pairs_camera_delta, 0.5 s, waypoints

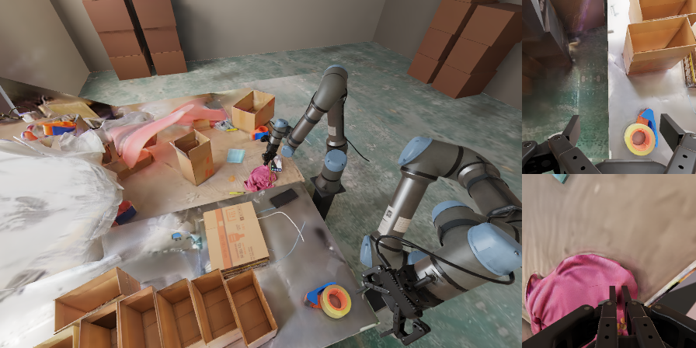R 33 -70 1487, -31 79 53, 71 -18 68, 9. L 262 337 528, -44 72 54, -30 -69 66, 88. Camera 1044, 0 -68 -73

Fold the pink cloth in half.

R: position x=-9 y=-24 z=-30 rotation rx=+16.9 ry=+7.5 rz=-7.0 grip=-9
